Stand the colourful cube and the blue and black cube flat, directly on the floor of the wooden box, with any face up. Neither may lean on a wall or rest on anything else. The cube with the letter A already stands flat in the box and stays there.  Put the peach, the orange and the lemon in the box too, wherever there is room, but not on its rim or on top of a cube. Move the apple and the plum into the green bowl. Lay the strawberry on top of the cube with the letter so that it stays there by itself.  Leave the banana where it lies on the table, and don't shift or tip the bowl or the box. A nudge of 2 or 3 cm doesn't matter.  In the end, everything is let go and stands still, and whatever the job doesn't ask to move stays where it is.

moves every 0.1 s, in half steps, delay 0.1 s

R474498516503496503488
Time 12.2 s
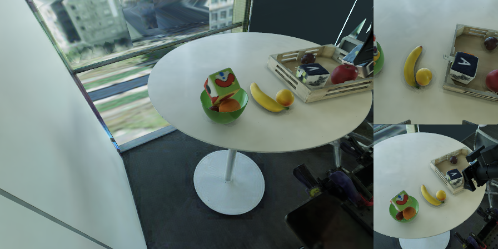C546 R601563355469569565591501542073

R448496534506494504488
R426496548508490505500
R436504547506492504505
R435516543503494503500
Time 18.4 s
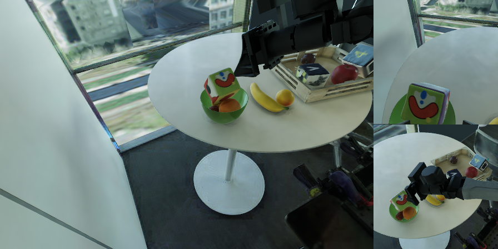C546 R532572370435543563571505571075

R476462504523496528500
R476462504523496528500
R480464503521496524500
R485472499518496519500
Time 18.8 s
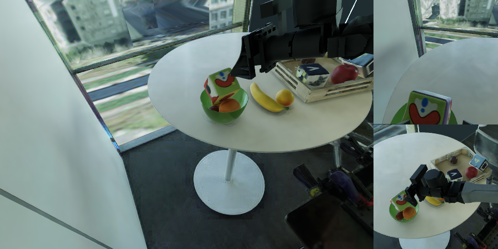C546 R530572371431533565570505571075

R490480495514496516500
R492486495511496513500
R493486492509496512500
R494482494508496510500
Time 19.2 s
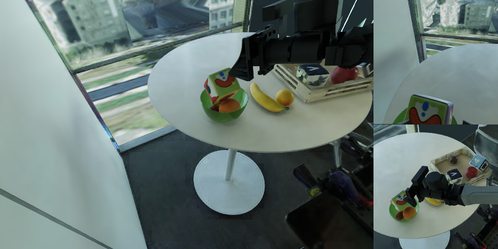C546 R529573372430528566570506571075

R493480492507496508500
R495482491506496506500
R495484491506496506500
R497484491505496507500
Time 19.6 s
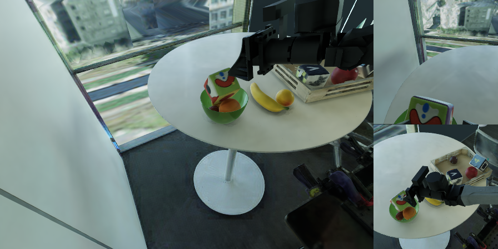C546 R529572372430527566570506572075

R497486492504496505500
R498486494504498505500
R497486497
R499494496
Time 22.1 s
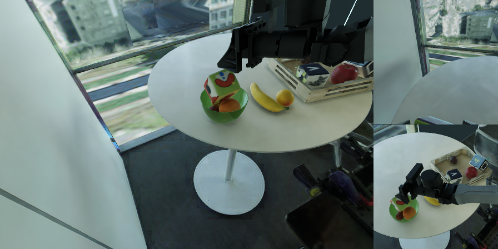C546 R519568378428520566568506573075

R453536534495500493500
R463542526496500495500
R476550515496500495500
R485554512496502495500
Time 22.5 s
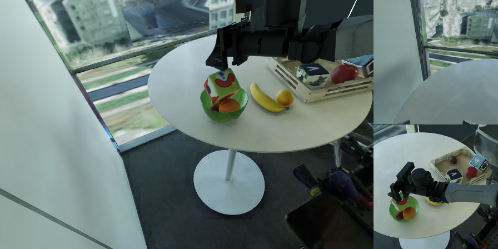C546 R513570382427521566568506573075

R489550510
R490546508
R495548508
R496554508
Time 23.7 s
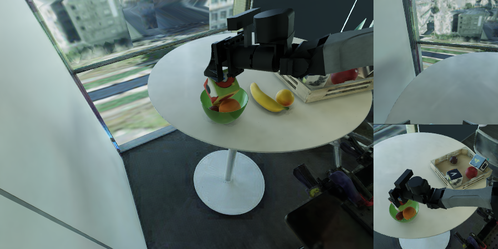C546 R513576381435522573575503566075

R504552511498516494500
R504550511497512497500
R504548511497510497500
R504546511497508497500
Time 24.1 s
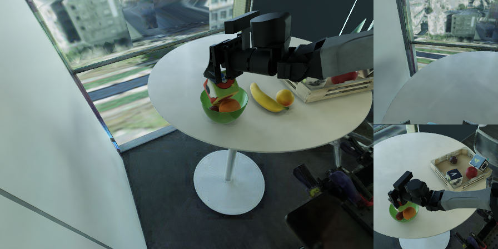C546 R513577381438522575577502563075

R503546509497508497500
R502546510495508498500
R503544508494506496500
R503538503494504496500
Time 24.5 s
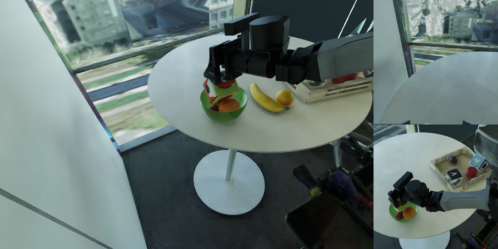C546 R513579382440521577579502561075

R502534499494500494500
R503532497494500494500
R502530495494498494500
R502528495494498494500
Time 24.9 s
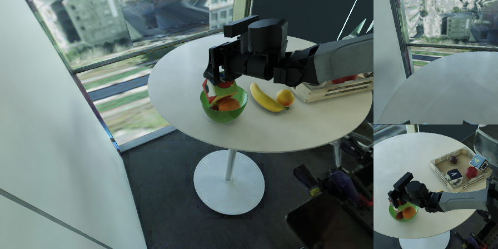C546 R513579383441520578580502560075

R502528495494498494500
R502526495494500494500
R506508494497500497500
R508490493497500499500
R507474491501498502500
R509456490501498504500
R513440489504498505500
R514422486505498509500
R516406486506498511500
R514388486509498514500
R513390489511498513500
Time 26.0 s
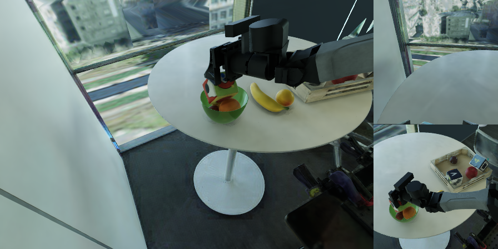C546 R514579382441521578580503560075

R511392490511498513500
R510394492514498514500
R510394492514498514500
R508392493514498514500
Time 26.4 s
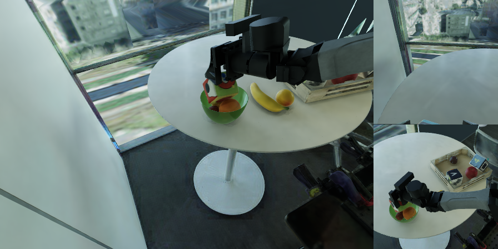C546 R515579382441522578580504560075

R508392493514498514500
R506396494514498514500
R505406496514498514500
R501426497512498510500
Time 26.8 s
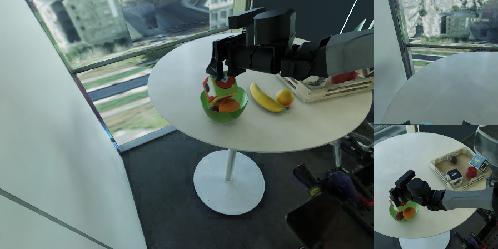C546 R516571381441519578580505560075

R498456501509498507500
R495482504505498502500
R493494505
R495494504
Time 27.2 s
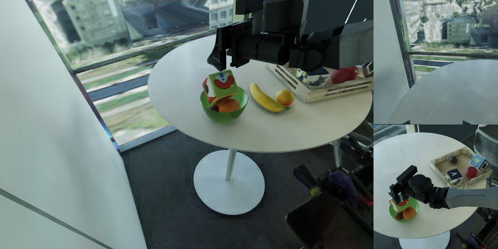C546 R516566380440516578579505560075

R496494506
R496494506
R496494506
R496496506
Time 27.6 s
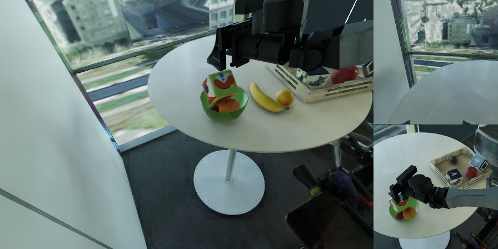C546 R516566380439515578579505561075

R497500503
R499508503
R499512503
R499514503
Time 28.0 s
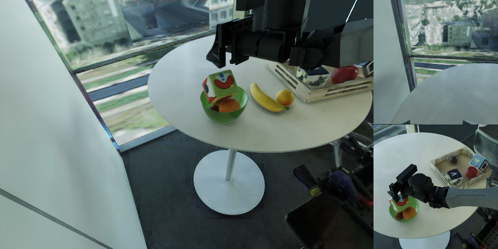C546 R515564381439513578579505561075

R499512503
R499512503
R501512502
R501512502
R516520479494488496500
R529524462492478495500
R531524457491478493500
R543504461494480494500
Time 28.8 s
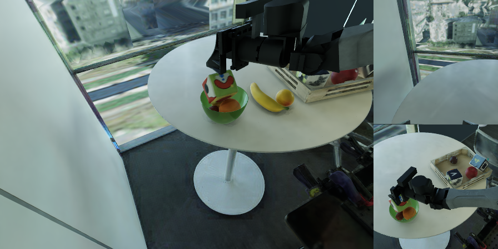C546 R516572377434520573575505566075

R545474467498484501500
R549466465498486501500
R544468469498490501500
R537476472498490501500
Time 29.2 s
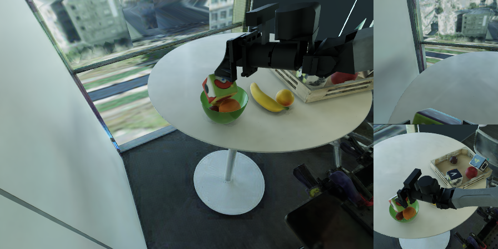C546 R521572374430521568570506571075

R535486474497494499500
R537492478
R538490482499498496500
R539486484
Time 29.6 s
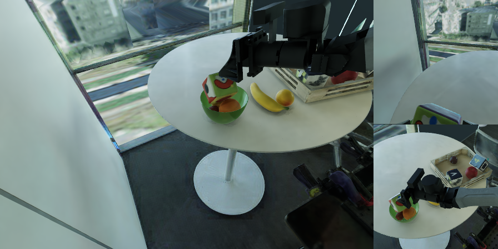C546 R523573372428523565568506573075

R539482484
R532482484
R527482486
R524480489
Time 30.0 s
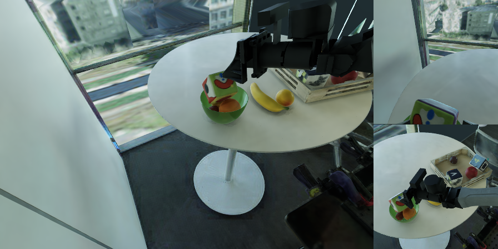C546 R525573372428524565568506573075

R524480489
R524480489
R520480491
R511486496
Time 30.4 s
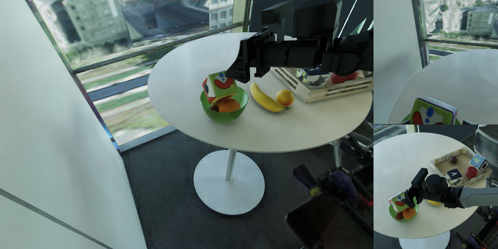C546 R527570371428522566568506573075

R505502496
R503514497
R502518499494500496500
R502514499
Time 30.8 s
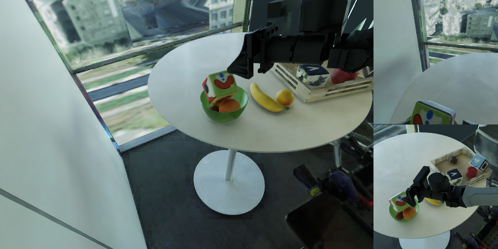C546 R528569370428522566568506573075

R500512500
R500508500
R498504501
hold
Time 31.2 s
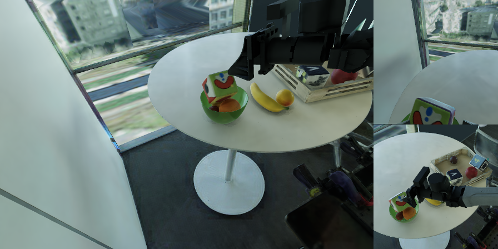C546 R528570370428524565568506573075

hold
hold
hold
R496498501
R496498501
R496498501
R497498503
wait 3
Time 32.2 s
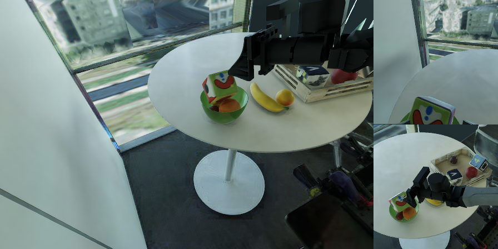C546 R528570370428524565568506573075

hold
R498504501
R498506501
R500506500
R500504500
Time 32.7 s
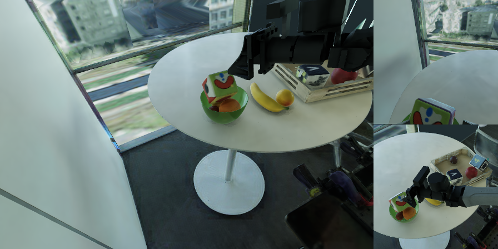C546 R528570370428524565568506573075

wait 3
R499494504504506505500
R497486510508512510500
R497484510511514513500
R497484510512516515500
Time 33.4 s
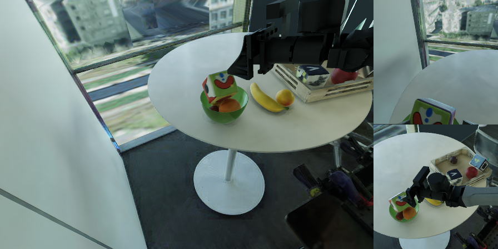C546 R528569371429522567569507572075

R495492504511516513500
R494506496508514510500
R495512493506510506500
R501514496504508505500
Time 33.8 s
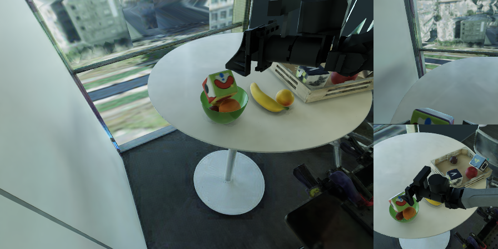C546 R527567372431516571572508569075

R504510499503506503500
R504508499503506503500
R504508499503506501500
R503508497503506501500
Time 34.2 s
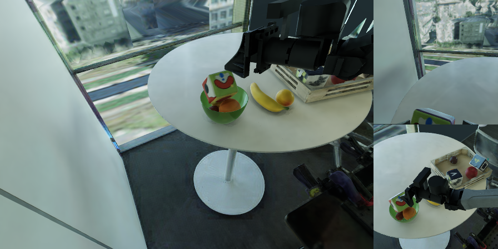C546 R527568372432514572573508568075

R502508495
R501504496
hold
R500496500
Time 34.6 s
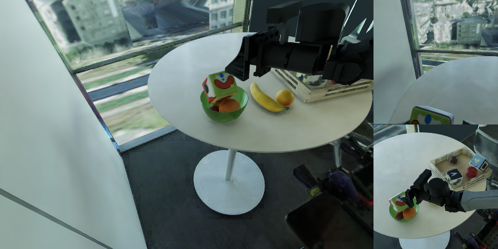C546 R527569371433514573574508567075

hold
hold
hold
hold
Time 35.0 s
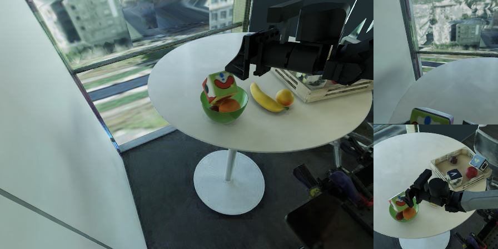C546 R527569372433513573574508566075

R480506516
R462510531497498497500
R442506546
R434492554
R444490546501498502500
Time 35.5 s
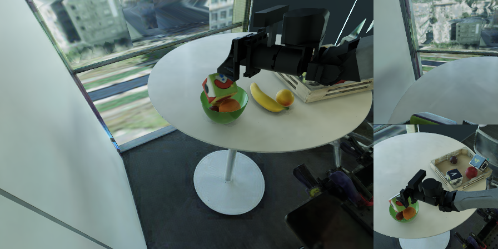C546 R519571377433514573574508566075

R454496538
R474516522499498498500
R484522514
R491526505
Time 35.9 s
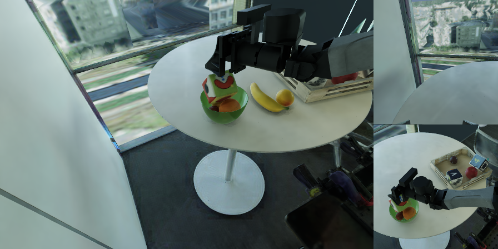C546 R514573382433513573574508566075

R493522505
R497520503
R499522503500500500500
R501524504499504498500
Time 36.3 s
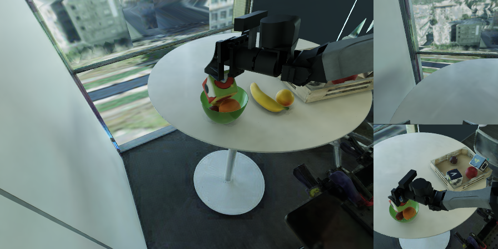C546 R514575382433513573574508566075

R504526505499510498500
R506524506499516496500
R508528505499520496500
R511530507498522494500
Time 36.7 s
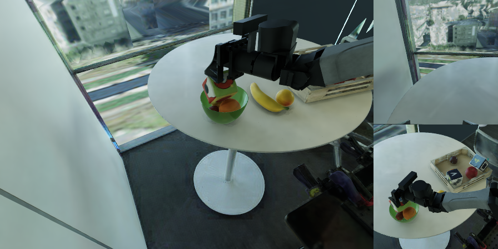C546 R514577382437513577578507562075

R511530507498522494500
R508532505498518494500
R503534503498516494500
R503532503495510493500
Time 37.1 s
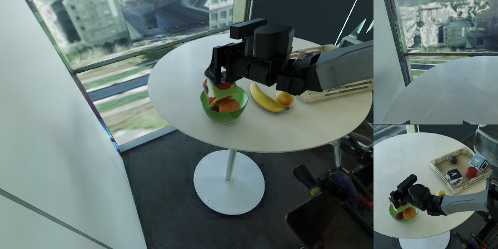C546 R514578382444512582583506556075

R503530503495506493500
R501528504495504493500
R501528502495502493500
R501526502495502493500
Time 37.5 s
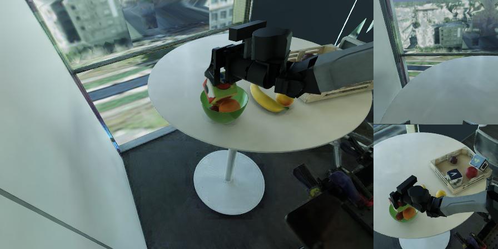C546 R515578382446512583584506554075

R501526502495502493500
R501524502495500493500
R500522500495500493500
R500520500496500495500
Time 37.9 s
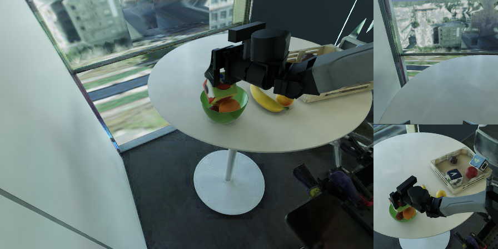C546 R514579382446512584584506553075

R502518499496500495500
R502516499496500495500
R501514497496500495500
R504514499496500495500
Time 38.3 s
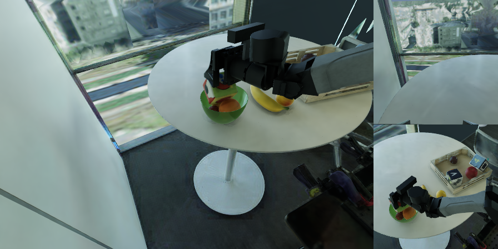C546 R514580382447512584585506553075

R503514497496500495500
R503514497
R503512497
R504512499
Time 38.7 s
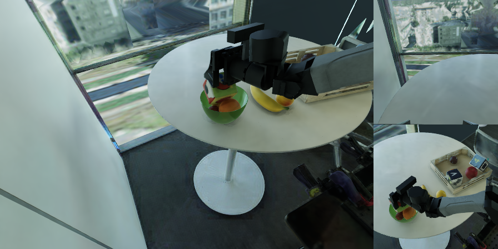C546 R514580382447513584585506553075

R504510499
R504510499
R502508499
R502508499499500496495
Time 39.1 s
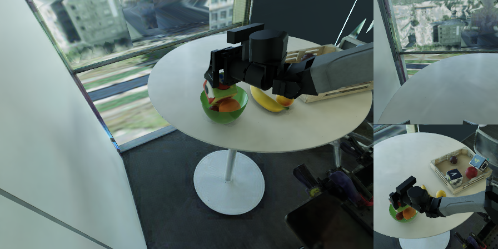C546 R514580382447514584585506553075

R502506499499500498495
R502506499499500498495
R502506499499500498507
R502504499
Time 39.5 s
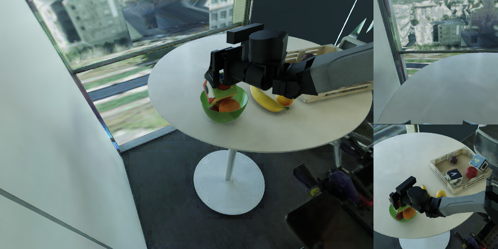C546 R514581382447514583585506553073

R502504499
R502506499
R502504499
R502504499
R502504499
R502504499
R502504499
R502504499
R502504499
R504484499503500501500
R505462496504500505500
R509448495504500505500
R512434491504500505500
R514412491500500500500
R512390493499500498500
R505366496500498500500
R501340497504496505500
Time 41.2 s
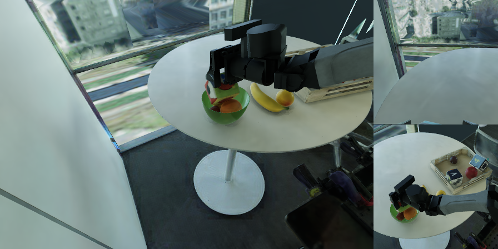C546 R516580381449525582585501553073

R500342500509496514500
R496352501514496521500
R507342525518496525500
R505342526519496529500
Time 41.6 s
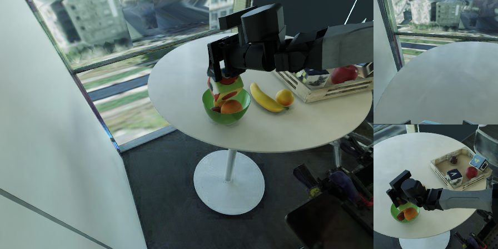C546 R517578380451534580585497553073

R496334525523496534500
R495348521525496534500
R502332535525492534500
R499330532525492534500
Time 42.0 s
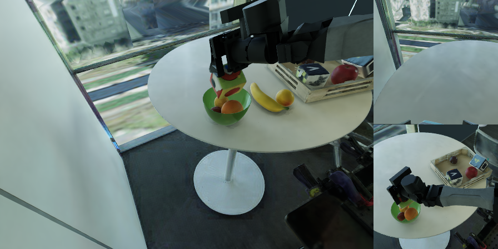C546 R518575382451535580585497553073

R497328533526494535500
R494348524525496534500
R508366533524492532500
R524370553527492533500
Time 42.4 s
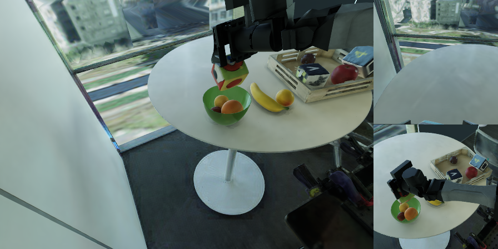C546 R520570385450534580585499553073

R523366551527494533500
R534366564529494534500
R516364543529492534500
R518368544531490533500
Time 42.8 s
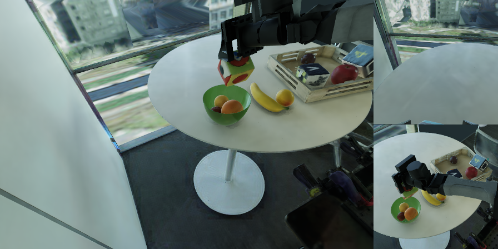C546 R527570394451534580585501552073

R529370551531492531500
R545372565531492531500
R533364556533494533500
R514360538535494532500
